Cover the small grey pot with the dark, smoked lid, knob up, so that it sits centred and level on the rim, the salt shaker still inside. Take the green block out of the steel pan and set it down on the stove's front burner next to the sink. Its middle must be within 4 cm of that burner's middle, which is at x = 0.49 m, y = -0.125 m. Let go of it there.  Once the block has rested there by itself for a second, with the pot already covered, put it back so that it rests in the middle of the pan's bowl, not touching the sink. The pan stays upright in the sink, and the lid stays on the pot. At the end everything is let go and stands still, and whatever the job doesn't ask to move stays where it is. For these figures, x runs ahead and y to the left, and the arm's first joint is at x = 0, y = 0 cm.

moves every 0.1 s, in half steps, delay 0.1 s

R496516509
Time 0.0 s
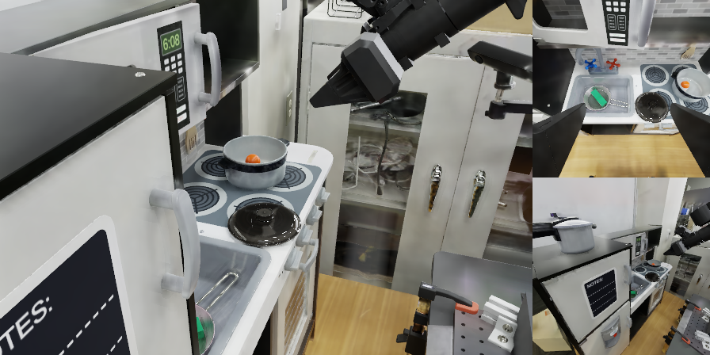C529 R517546382427564523532502595086

R493534519
R488560534500504500500
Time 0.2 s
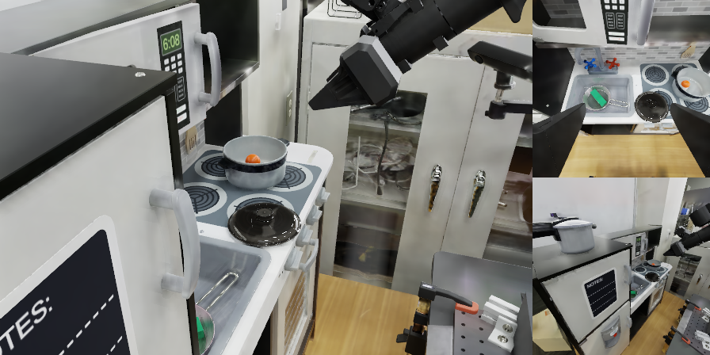C529 R517548383427565523532503595086

R484578546502506501500
R481590553502506501500
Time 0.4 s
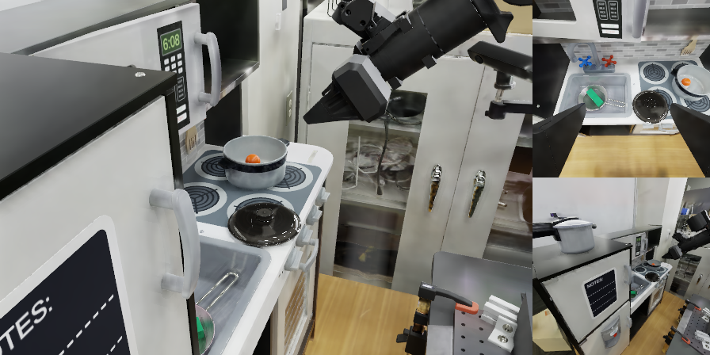C529 R516555386427565524534503594086

R482596556503506499500
R482596556
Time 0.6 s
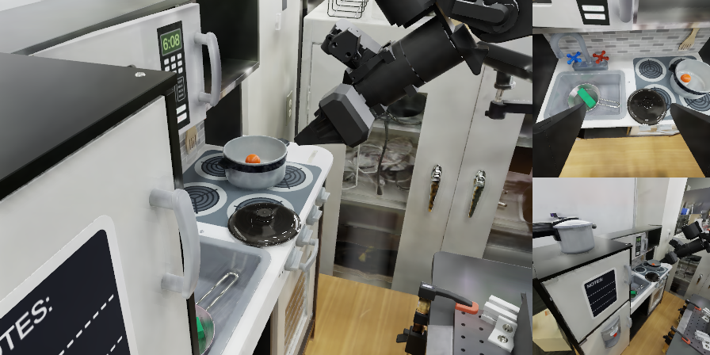C529 R514564392428564526536502593086

R482596556500506500500
R482594556500506500500
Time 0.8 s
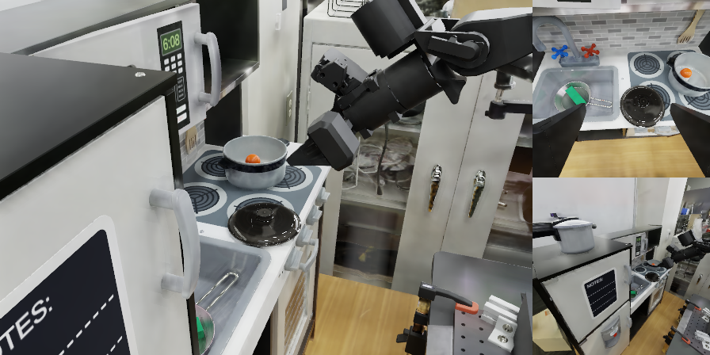C529 R512574397429565527537502593086

R480594555502506501500
R481588549
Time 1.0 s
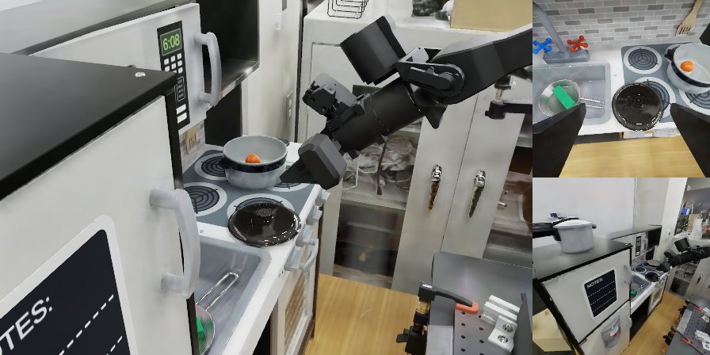C529 R511584403429565529539502592086

R479580543503504499500
R481558531
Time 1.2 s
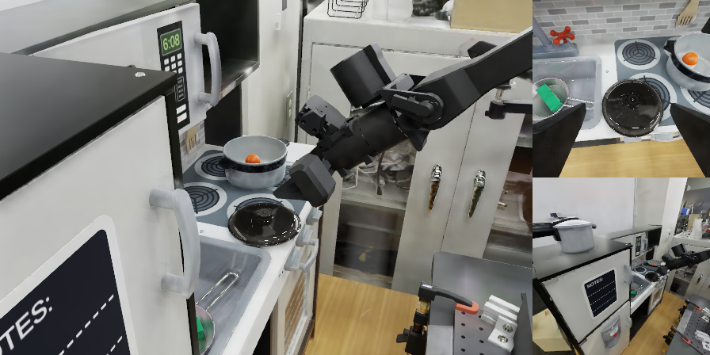C529 R509593407430564530541501591086

R481544520500502500500
R489522508
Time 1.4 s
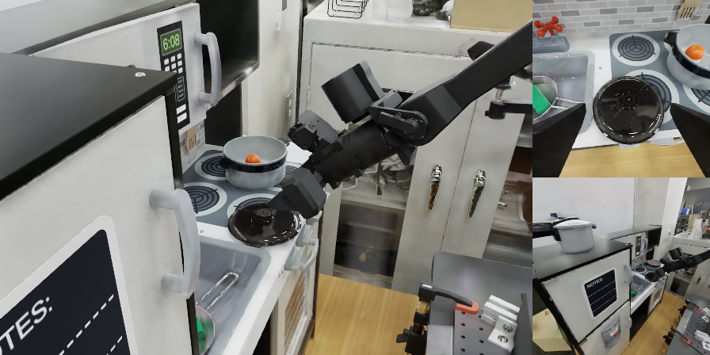C529 R507599410430565531541501591086

R496506503
hold
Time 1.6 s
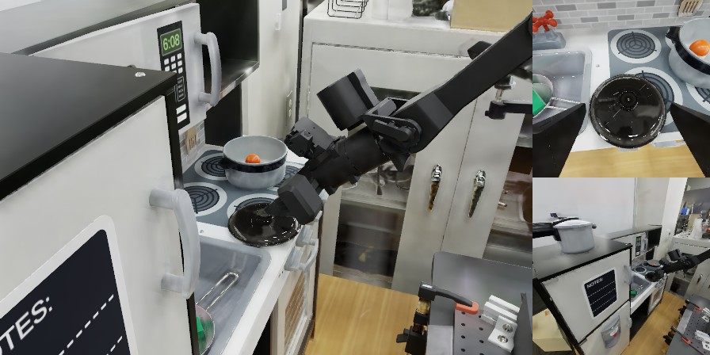C529 R506601411431565531542501591086

hold
R489512508502502501466
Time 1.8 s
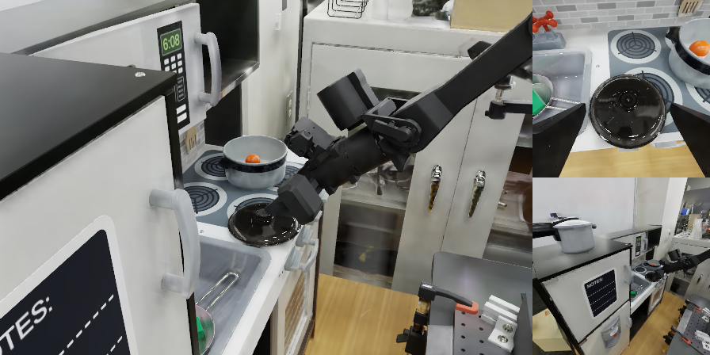C529 R506601411431565531542501591086

R478526514501502503466
R473532514500500500481
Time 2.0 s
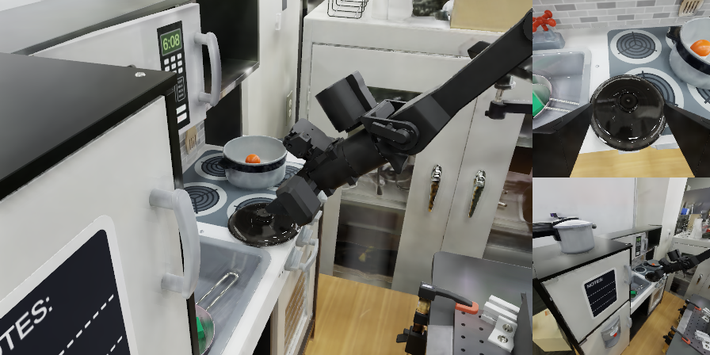C529 R505603411430564532542500591061

R475532515
R480524513500500500505
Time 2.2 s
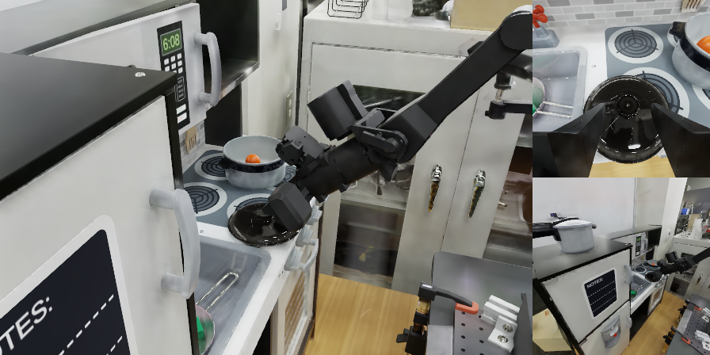C529 R502606413431565532542501591051

R487520509
R490512506
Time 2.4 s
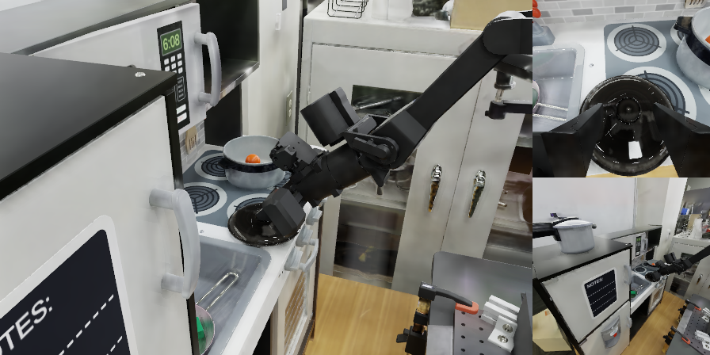C529 R501609414431565532542501591051

R494510504
R497506501
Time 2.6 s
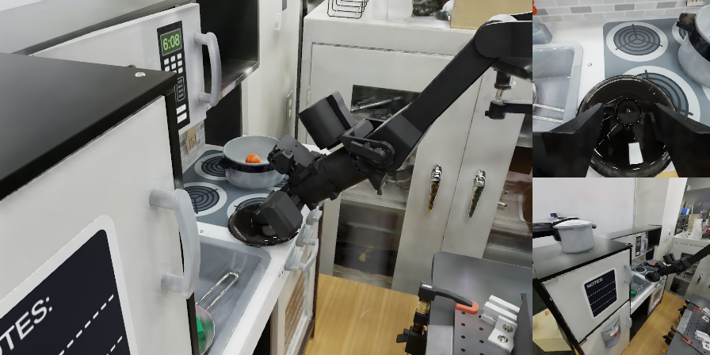C529 R500610414431565532542501591051

hold
hold
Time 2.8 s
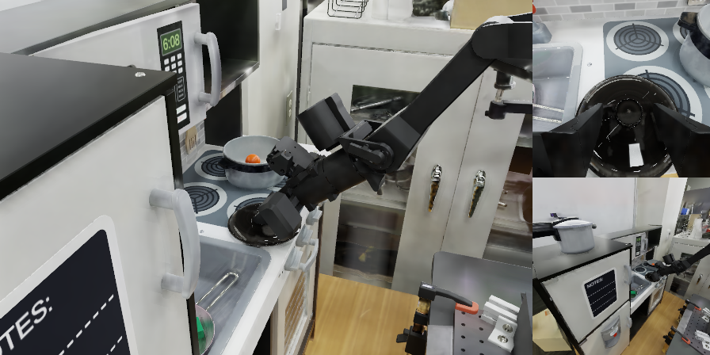C529 R500610414431565532542501591051

hold
R499500502500500500460
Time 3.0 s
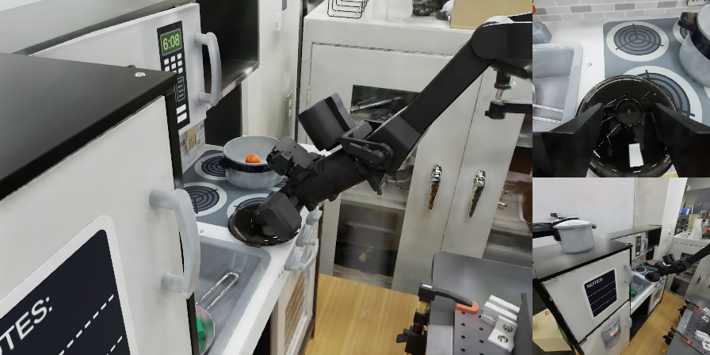C529 R500610414431565532542501591051

R500500500500500500460
R500498500502500501463
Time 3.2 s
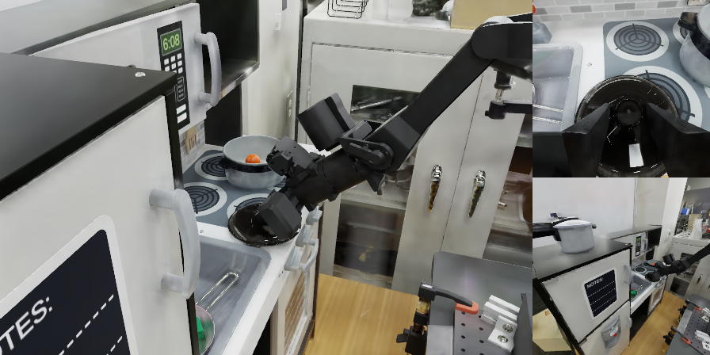C529 R500610414431565532542501591030

R500500500500500500478
R500502500500500500479
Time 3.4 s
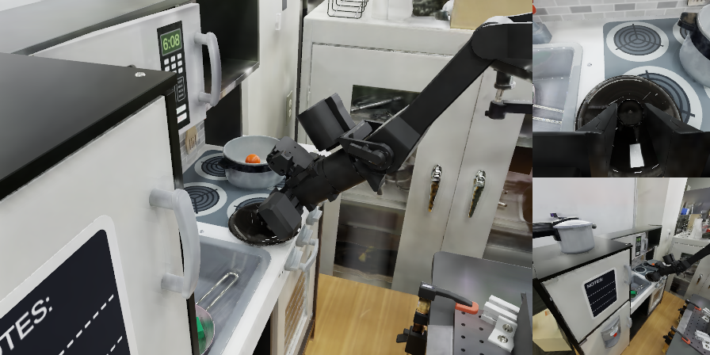C529 R500610414430564532542501591023

R500498500499500502479
R500488500
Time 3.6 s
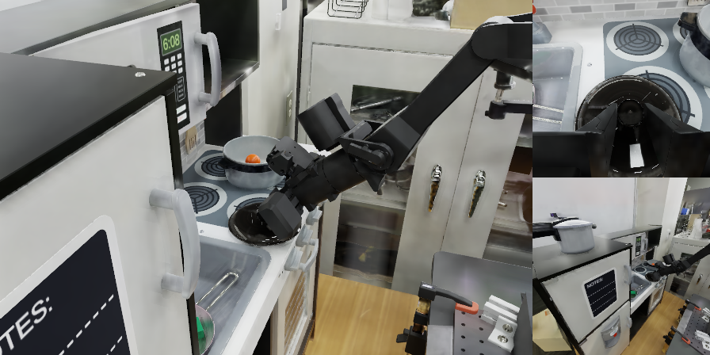C529 R500610414430564532542501591023

R502478501
R504450511502502501490
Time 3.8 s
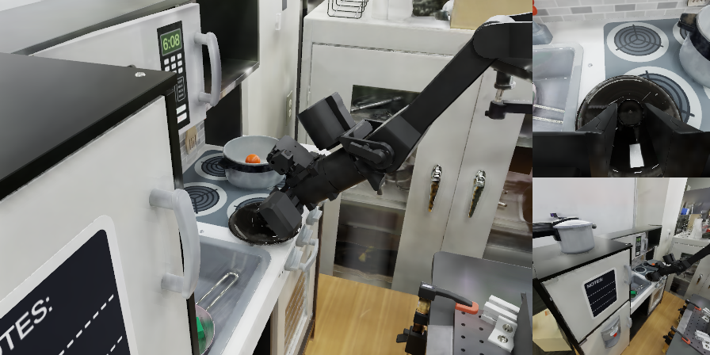C529 R500609414430565532542501591023

R507432521
R513420537500506500490
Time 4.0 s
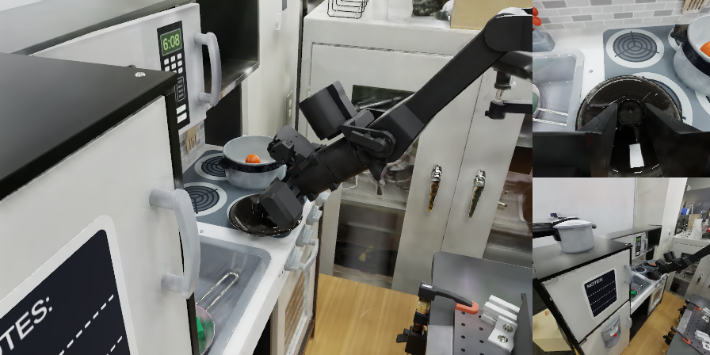C529 R500604415431564532543501590023

R518420549500508500490
R513444555500506500490
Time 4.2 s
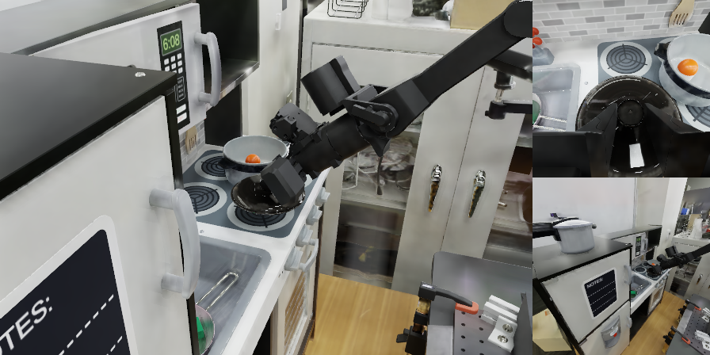C529 R501596420431564534545501589023

R507470554500506500490
R492490572
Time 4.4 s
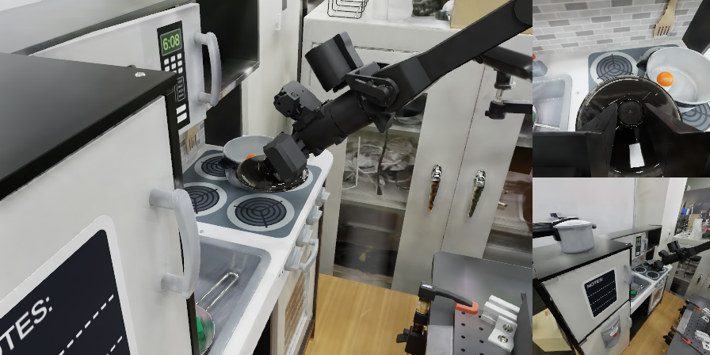C529 R503591426432564536547501588023

R482498587500504500490
R480498577
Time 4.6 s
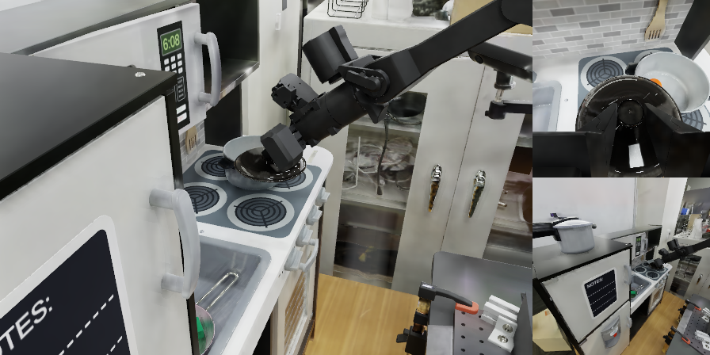C529 R501591433433565536548501587023

R483496558500502500490
R490498529
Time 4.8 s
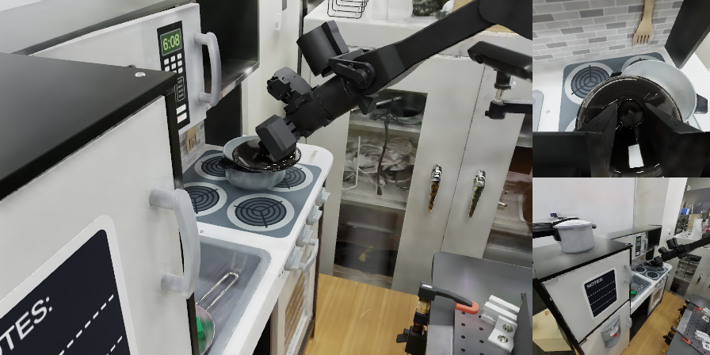C529 R500591441434565537550501587023

R496498509
hold
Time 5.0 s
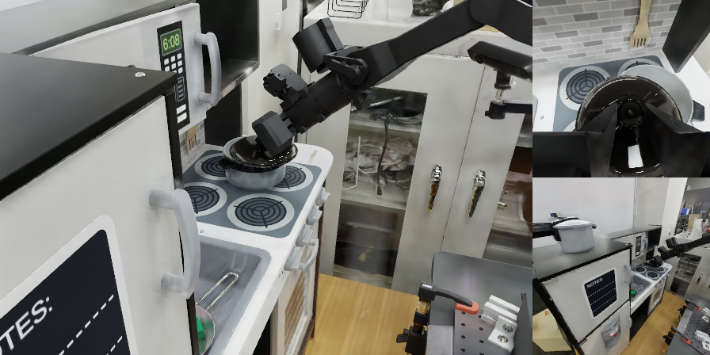C529 R499591443434565537550501587023

hold
hold
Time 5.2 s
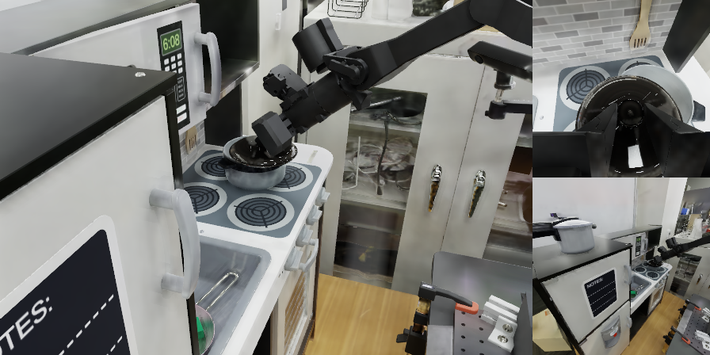C529 R499591443434565537550501587023

hold
R497488512
R494474526
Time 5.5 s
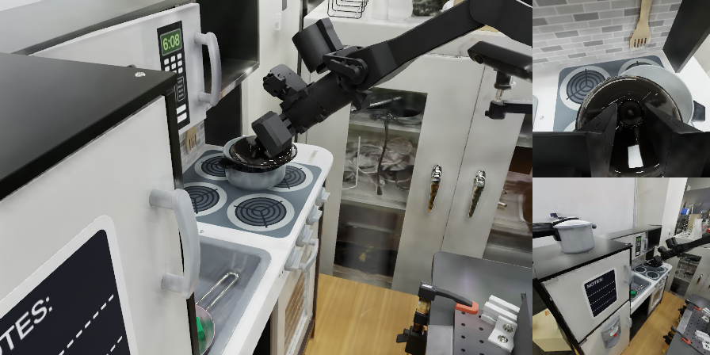C529 R498590443434565537550501587023

R489464541
R486464551
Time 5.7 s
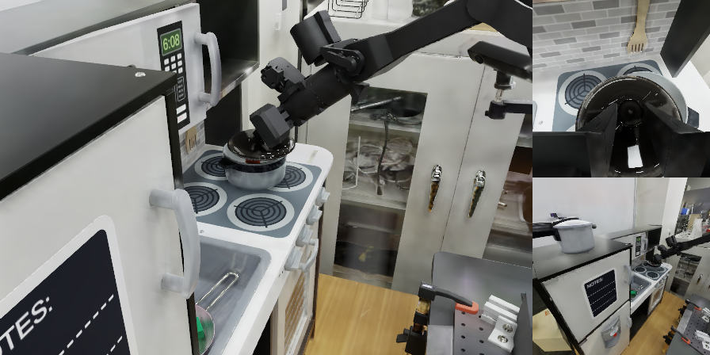C529 R497587446434565537550501587023

R486496547
R489530537
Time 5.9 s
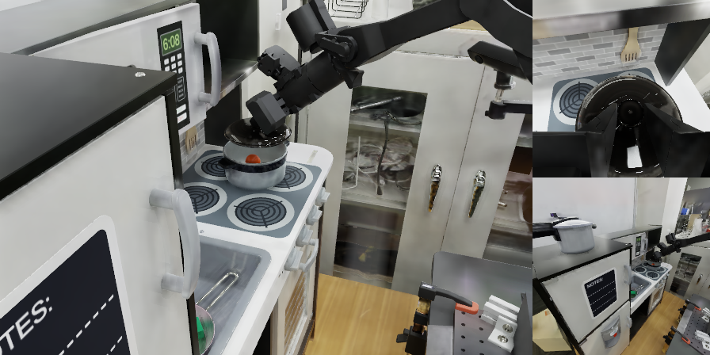C529 R496585451433565537550501587023

R493546523
R496542513
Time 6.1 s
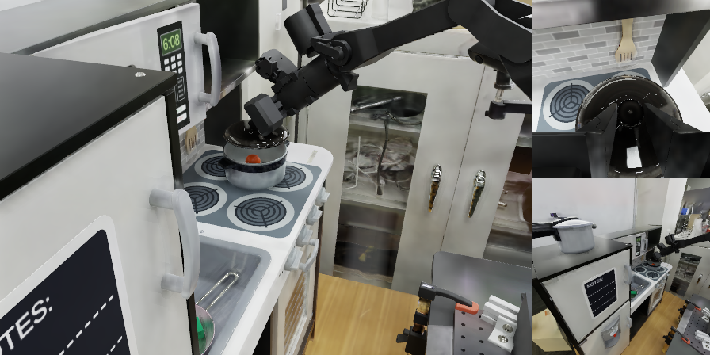C529 R495589455434565537550501587023

R497532507
R498528504
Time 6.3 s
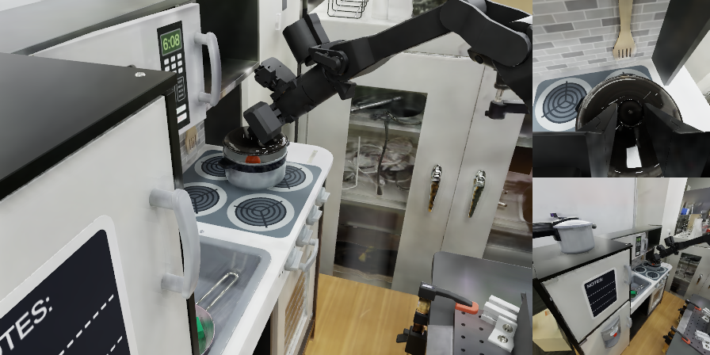C529 R495592456434565537550501587023

R500518500
R500512500
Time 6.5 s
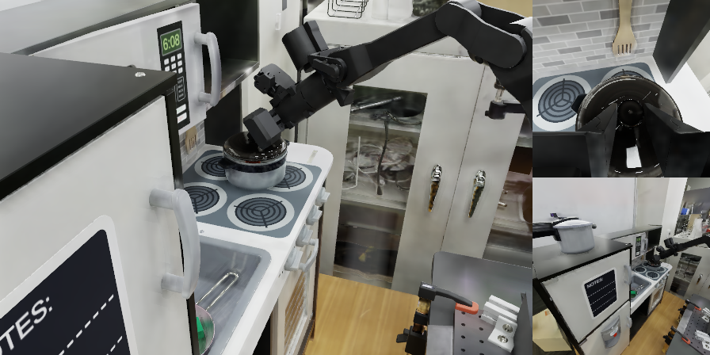C529 R495595456434565537550501587023

R500508500
hold
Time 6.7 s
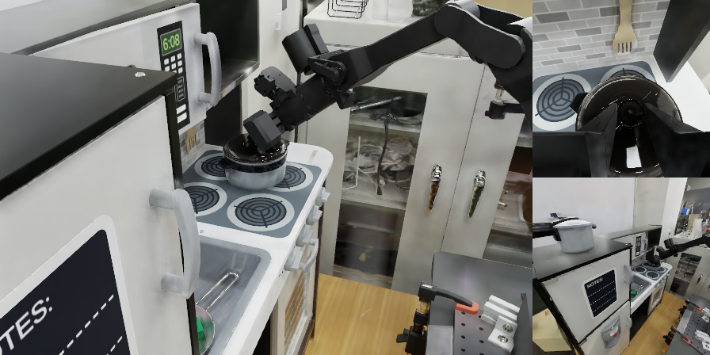C529 R495596456433565537550501587023

hold
hold
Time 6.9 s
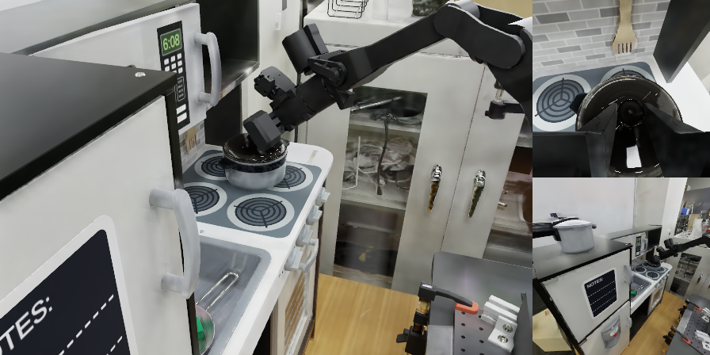C529 R495596456433564537550501587023

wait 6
R500496500500500500529
R498490499500500500529
R506482496500502500526
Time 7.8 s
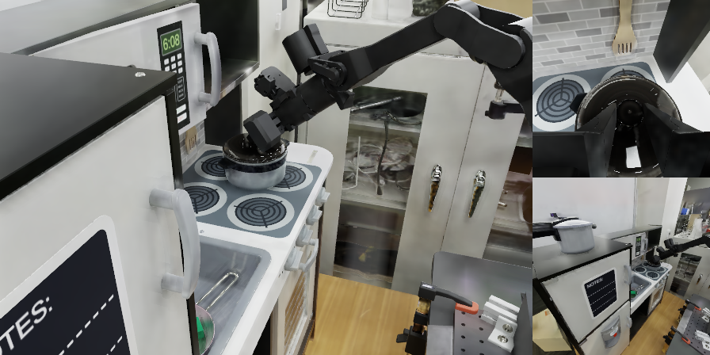C529 R495596456433565537550501587034

R510472494502500501505
R512468490
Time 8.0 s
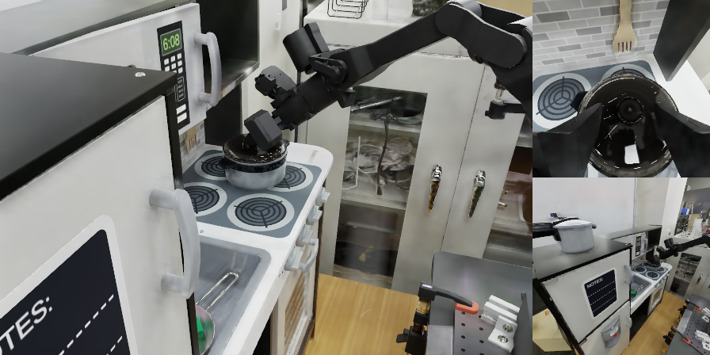C529 R495594456434565537550501587051

R512466488
R502482463501492503500
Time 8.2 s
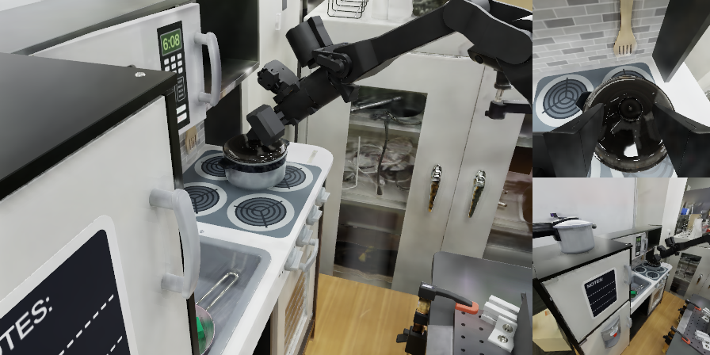C529 R497592454434565537550501587049

R489498437503486504500
R472518406503482504500
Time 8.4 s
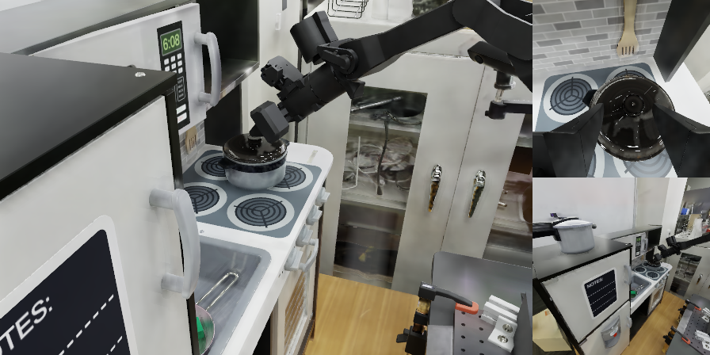C529 R497590450432564535547501588049

R466528392501480503500
R464534387501480503500
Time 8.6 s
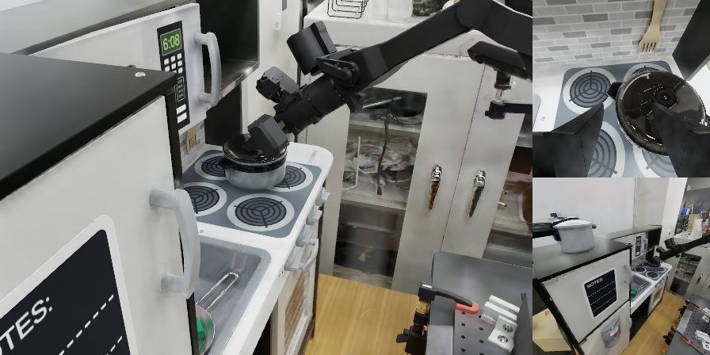C529 R494593440429564531541501591049

R463536389500482500500
R462536390500484500500
